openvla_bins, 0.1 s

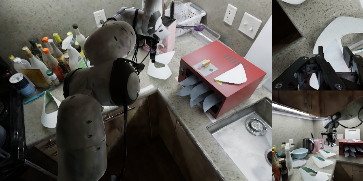R 97 -182 999, 9 61 79, 13 -79 60, 40. Camera 862, -10 -61 -79

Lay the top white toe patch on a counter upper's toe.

128 131 132 128 128 128 2
